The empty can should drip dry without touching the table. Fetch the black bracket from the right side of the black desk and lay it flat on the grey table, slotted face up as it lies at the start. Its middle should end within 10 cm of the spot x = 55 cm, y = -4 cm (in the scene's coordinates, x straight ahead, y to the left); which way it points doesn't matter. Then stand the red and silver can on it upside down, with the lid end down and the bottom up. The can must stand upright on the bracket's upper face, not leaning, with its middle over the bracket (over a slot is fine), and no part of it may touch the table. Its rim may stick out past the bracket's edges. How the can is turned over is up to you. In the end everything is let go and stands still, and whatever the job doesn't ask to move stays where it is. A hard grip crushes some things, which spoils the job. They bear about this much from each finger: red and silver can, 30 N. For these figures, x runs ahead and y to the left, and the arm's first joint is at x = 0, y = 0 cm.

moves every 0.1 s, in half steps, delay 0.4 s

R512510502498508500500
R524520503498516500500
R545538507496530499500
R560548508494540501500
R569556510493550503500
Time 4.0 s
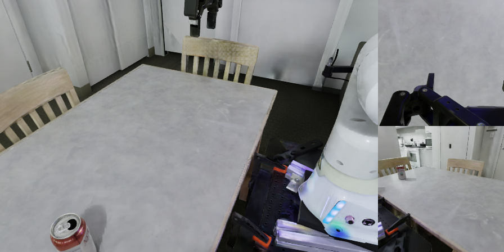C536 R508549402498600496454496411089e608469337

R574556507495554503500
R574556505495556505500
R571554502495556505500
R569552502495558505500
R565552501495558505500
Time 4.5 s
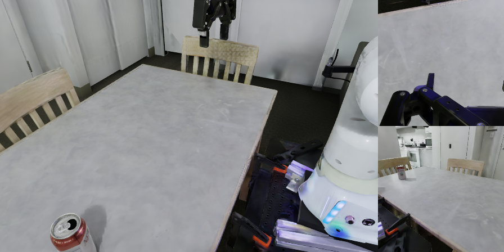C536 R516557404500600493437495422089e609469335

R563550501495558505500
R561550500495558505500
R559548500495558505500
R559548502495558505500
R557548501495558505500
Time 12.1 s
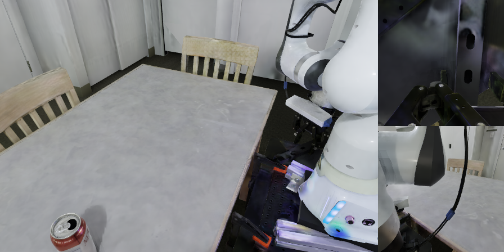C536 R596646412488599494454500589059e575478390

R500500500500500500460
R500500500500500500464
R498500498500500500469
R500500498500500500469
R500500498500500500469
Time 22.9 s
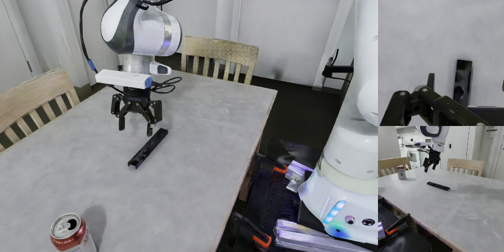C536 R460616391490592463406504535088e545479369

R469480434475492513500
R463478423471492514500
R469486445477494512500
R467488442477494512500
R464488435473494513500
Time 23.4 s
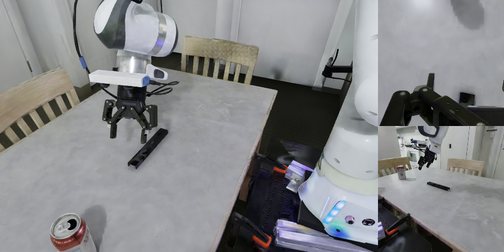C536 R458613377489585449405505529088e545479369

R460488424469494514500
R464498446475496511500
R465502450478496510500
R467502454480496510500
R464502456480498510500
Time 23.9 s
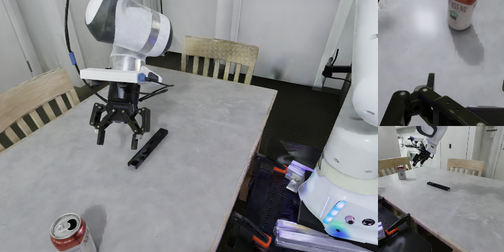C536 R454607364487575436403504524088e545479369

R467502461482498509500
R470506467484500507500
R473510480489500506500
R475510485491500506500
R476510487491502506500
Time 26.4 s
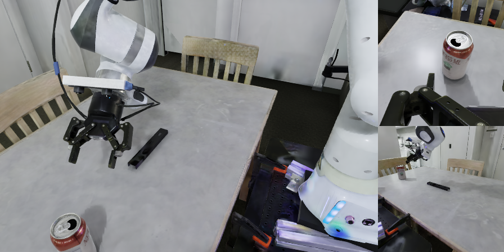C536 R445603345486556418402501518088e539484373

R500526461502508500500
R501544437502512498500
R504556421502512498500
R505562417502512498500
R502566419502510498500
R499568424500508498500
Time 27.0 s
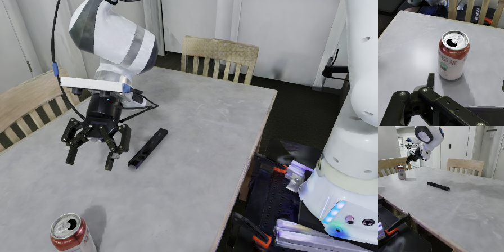C536 R444604344483556419402500521088e538484372

R497564434500506498500
R496554450
R494546458
R493538466
R488532471
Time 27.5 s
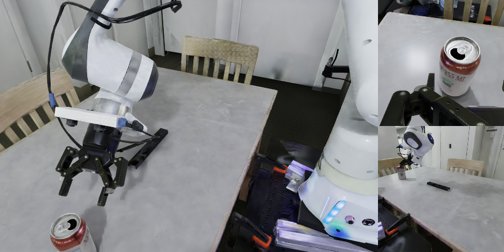C536 R442614329477557421404500528088e534486369

R485528474
R484526476
R487520483
R489520483
R489518483
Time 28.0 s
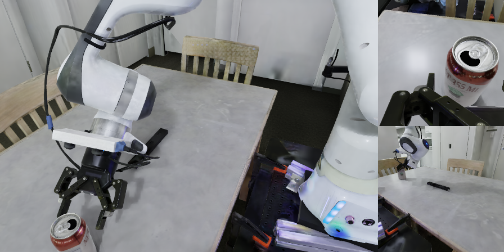C536 R442621321477558422404501529088e530490369

R488518481
R488520479
R489516483
R490514488
R491510492
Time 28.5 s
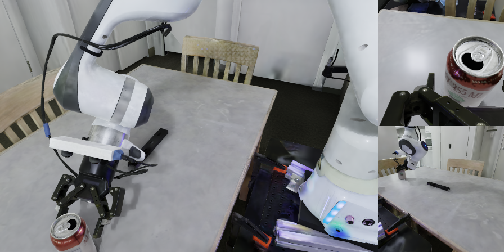C536 R441624319477557422404501529088e528492369

R493508494
R493508494
R495508495
R495508495
R496506497
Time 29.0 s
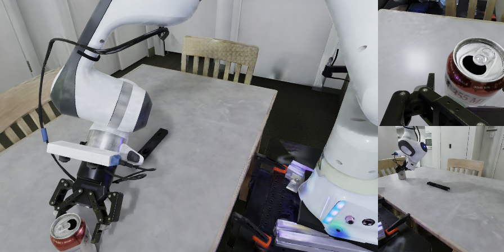C536 R441625317477557422404501529088e527493368

R496504497
R498500500
hold
hold
hold
hold
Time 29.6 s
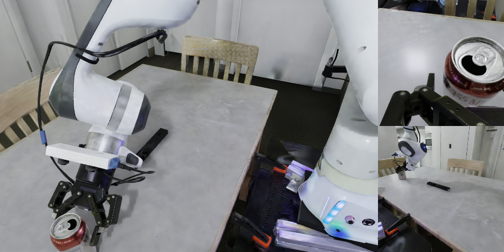C536 R440626316477557422404501529088e526494369

R502498500500502500476
R502498500500502500476
R502498500500502500479
R504498501500500500489
R506500501
R506500501
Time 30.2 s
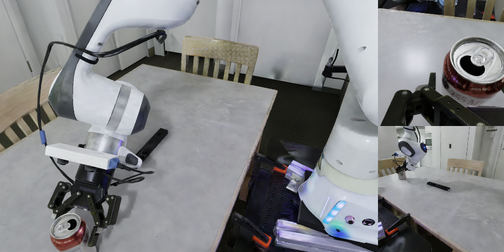C536 R440626316476557422404501530080e526494369

R506500501
R506500501
R506500501
R506500501
R506500501
R506500501
R505480507504500499500
R502460511509500496500
R500432518517500495500
R498408522522500492500
R498406520522500490500
R501412515520500490500
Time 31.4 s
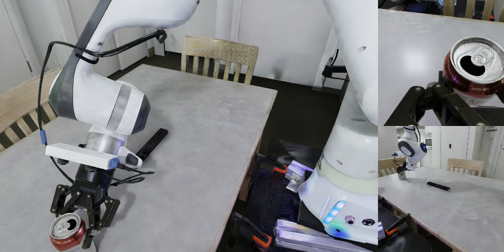C536 R440626317476557422405500530065e527493368

R506442509516500491500
R509470506510502492500
R509492506508502491500
R507502507506502493500
R503502507504500493500
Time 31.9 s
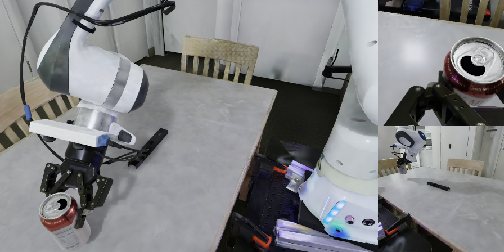C536 R438612320477565427404498530065e534485364

R499500504503500495500
R498496502
R496492499
R494492499
R494494499
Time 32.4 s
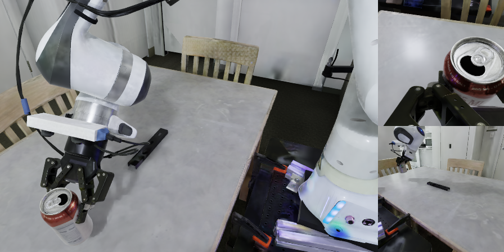C536 R439611321477567430405499530065e536482361

R496496499
hold
hold
hold
hold
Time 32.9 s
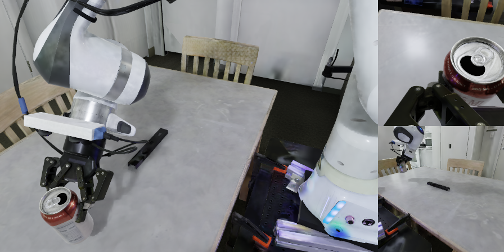C536 R439610321478569431405500530065e537482360

hold
R496504511507500497500
R492508527513500495500
R486514548529500490500
R481516563539502488500
R476518575548504487500
R474518576551504488500
R474516578554504487500
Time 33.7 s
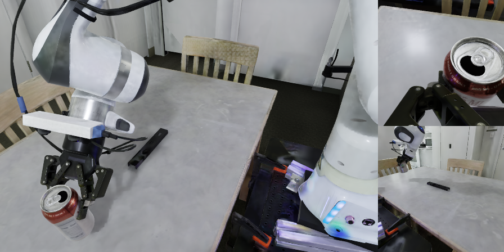C536 R439610323480572433404501529065e537482360

R474516578554504487500
R472516578553504489500
R470518576553504489500
R469520573551502488500
R469526571549502488500
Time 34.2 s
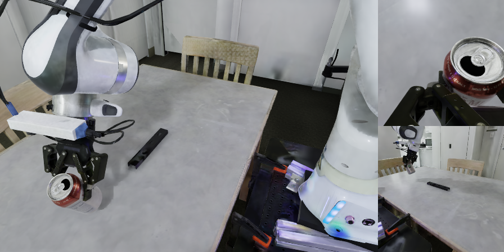C536 R437614338490590458404504529065e535482356

R469530571550500484500
R471532572550500484500
R469532573551500482500
R467532571549500481500
R465532572549500481500
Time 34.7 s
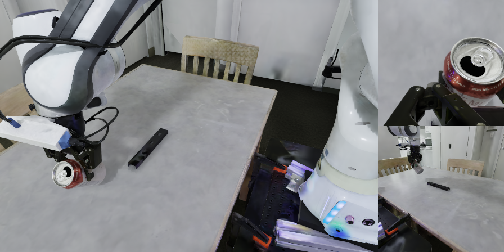C536 R434616354498600492405501532065e532484349

R464534574551498482500
R464538576551498482500
R464542574551498480500
R468560557540498484500
R470572537529498488500
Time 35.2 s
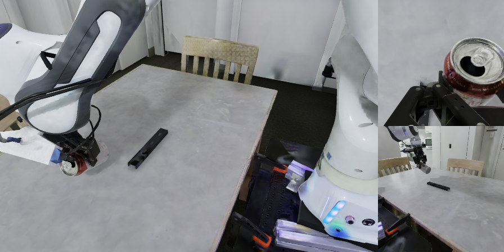C536 R431618370509596525406500533065e525491343

R475578521518496491500
R481572512512496492500
R487554505507496493500
R490546498503496495500
R493540494
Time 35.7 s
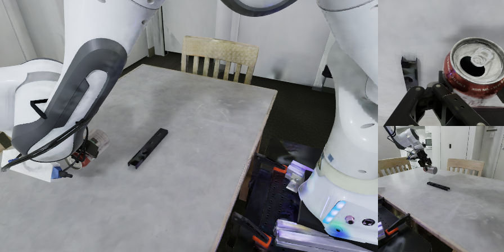C536 R427624383518585550406499534065e516503337

R494540491
R496540491
R496540489
R498542489
R496542489
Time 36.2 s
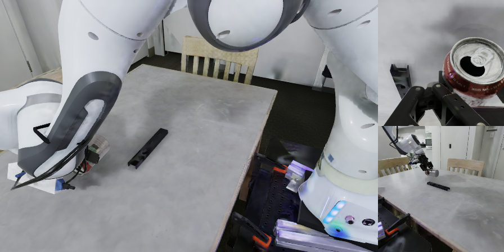C536 R426631385519582555406499534065e512510335

R496540489
R496536489
R494532489
R494528489496496499500
R494526489496496499500
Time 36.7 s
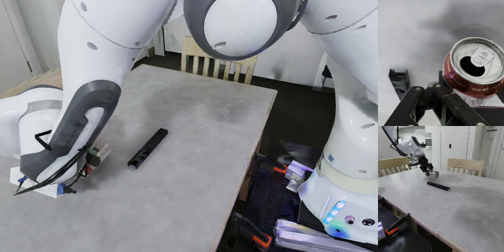C536 R426634385520581555406499534065e511512335

R496526489494496499500
R496526489494496499500
R496524489494496499500
R494520489494496499500
R496514489494498499500
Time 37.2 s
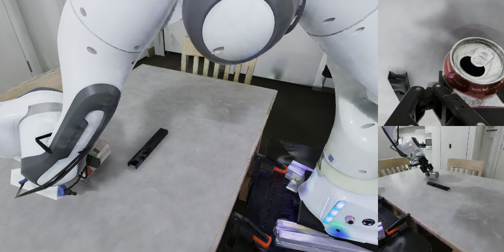C536 R426635385520581556406499535065e511513335

R497506493
R499506494
R501506496
R502504498
R502504498
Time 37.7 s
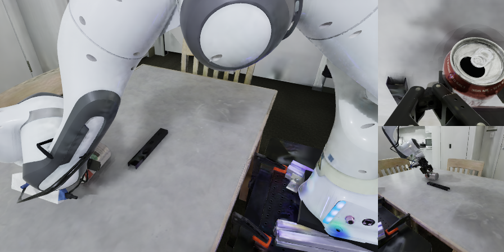C536 R426637385519581556406500533065e510515335

R504504499
R504504499
R505504497
R505504497
R505504497
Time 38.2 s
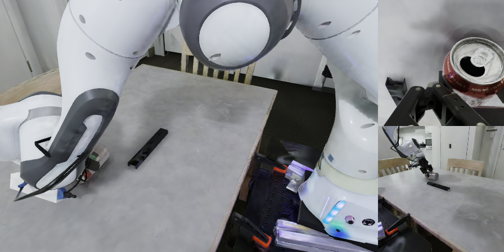C536 R425637384519582554406500533065e510515335

R505504497
R505504497500500500524
R505504497500500500524
R504504499500500500522
R501496504502500500512
R499490506
R499488506
R499488504
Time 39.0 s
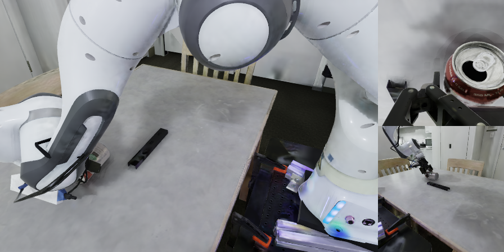C536 R425639383520582553406501533081e510515336

R499488504
R499490504
R500490502
R500492500
R502496500
R504494501495500503500
R504492501487500503500
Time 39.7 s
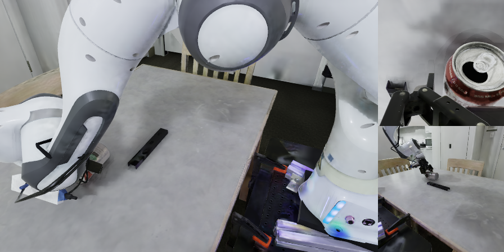C536 R425639384520582553406501533089e510515336

R506488501474500509500
R510486502463500511500
R514484503452500513500
R518482500446498513500
R519484496444498515500
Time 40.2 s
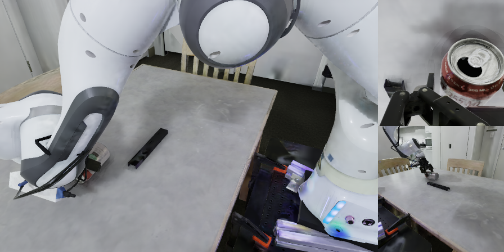C536 R424637384518583552406499533089e510514337

R518484491443498517500
R519486488445498517500
R517488487445498517500
R515490487447498518500
R513492488447498518500
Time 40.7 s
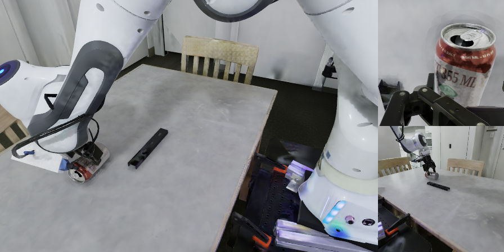C536 R424635387510596528406500534089e514506348

R510494490447498518500
R510496490447498518500
R508498491447498518500
R506500491449498518500
R504504491447498518500
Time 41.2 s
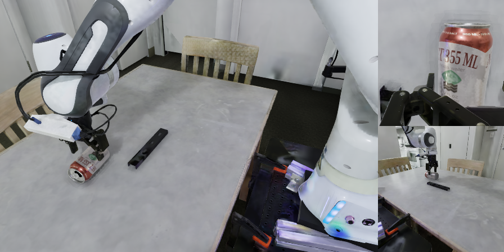C536 R425633387499600496406501534089e519500363

R502510488445498517500
R500512490445498517500
R493514493443498517500
R487514495443498519500
R482514496443498519500
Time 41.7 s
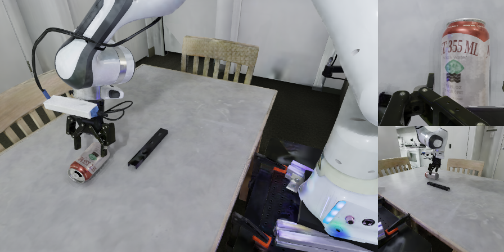C536 R426632388487593466406500534089e525501378

R480516498445500519500
R478516499447500520500
R478512499454500517500
R476508499462500515500
R476504499473502511500
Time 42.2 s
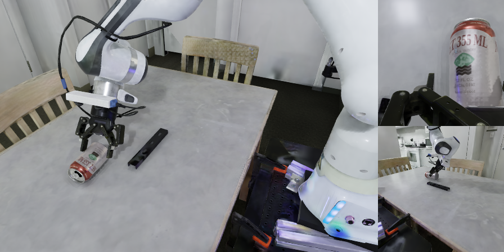C536 R429634388480577440406501533089e529509392

R476498497482502509500
R480494496487500505500
R483490494489500504500
R486490497491500502500
R488494498491500502500
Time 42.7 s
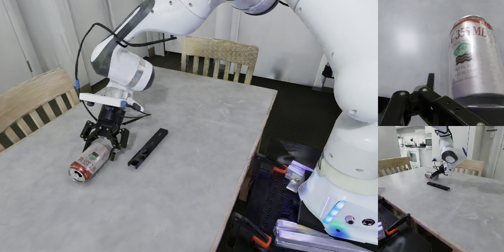C536 R429637388475562425406501533089e531520401

R492498500491500502500
R494502501494500501500
hold
hold
hold
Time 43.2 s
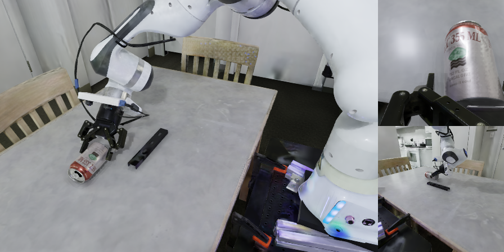C536 R427636388474559424405500532089e530522402

R502496498
R502496498
R504496499
R504498501
R504498501
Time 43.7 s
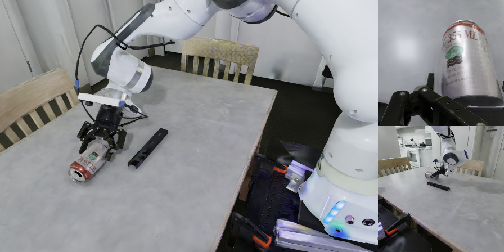C536 R426637388473557422406501533089e530524403

R504498501
R504498501502500500475
R504498501502500500475
R504498499502500500478
R504498499502500500488
R504498499
R504500499
R505500497
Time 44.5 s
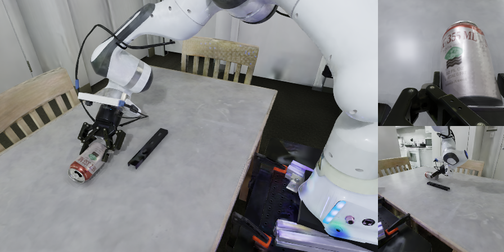C536 R426637388473557422406501533071e530524403

R504502499
hold
hold
hold
R498502502
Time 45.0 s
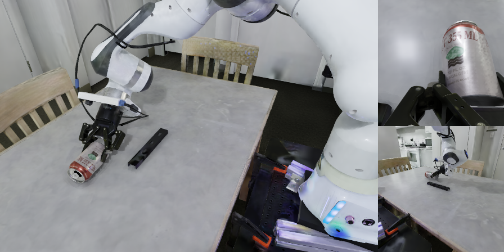C536 R426636388474557422405500532064e530524403

R500478502505502497500
R504454503509502496500
R507420506516502493500
R513392507520502490500
R515394505519504488500
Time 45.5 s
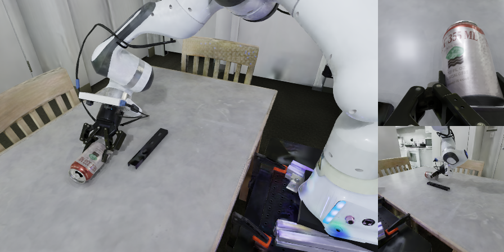C536 R427636388474557422405500532064e531522402

R518406502519504488500
R516444499513502488500
R515478497508502489500
R511504498506502491500
R506514499504502491500
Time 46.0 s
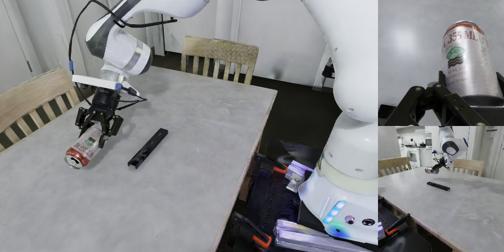C536 R427621390474564427405498533064e533511399

R504514503504502493500
R499510504504502493500
R497506504503500495500
R496504501
R494500501
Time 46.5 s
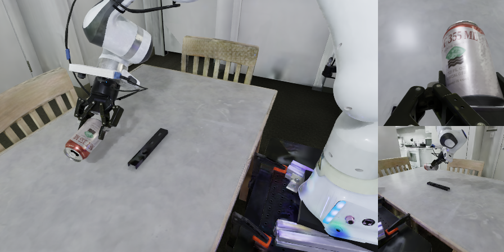C536 R429615389475567430406499533064e536503395

R493498503
R495498505
R497498505
hold
hold
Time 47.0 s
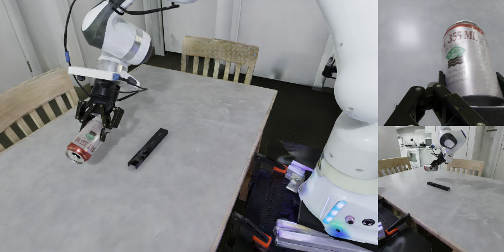C536 R429617389477568431406501533064e535503395

hold
hold
hold
hold
hold
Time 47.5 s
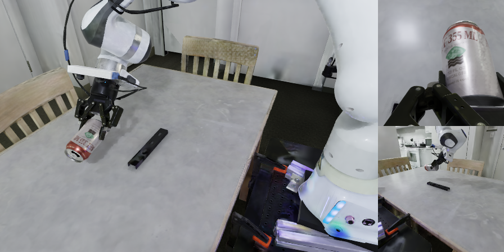C536 R429616390476569432406501534064e535503395

hold
hold
hold
hold
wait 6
R507500504507500497500
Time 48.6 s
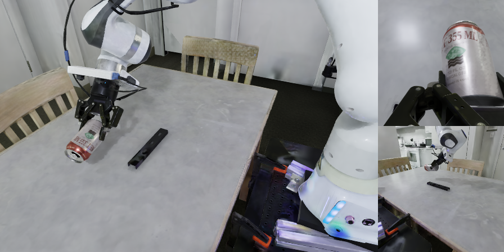C536 R429617389477568431406501533064e535503395

R517498508515502495500
R529496516529502490500
R542492523540506484500
R556488526551506480500
R565484523557508479500
R571482523560508478500
R575480524559508480500
